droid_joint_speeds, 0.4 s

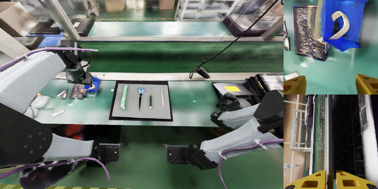R joints -46 121 33 74 -7 77, 330 -543 51, 76 -61 -23, -30 -1 -96, 5. L joints 9 97 81 -58 -21 10, 351 350 154, 19 40 -89, 9 -91 -39, 50. Camera 68 -3 561, 45 3 -89, 2 -100 -2

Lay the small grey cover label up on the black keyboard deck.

[0.03, -0.02, 0.00, -0.02, 0.03, 0.01, 1.00, 0.00, 0.00, 0.00, 0.00, 0.00, 0.00, 0.47]
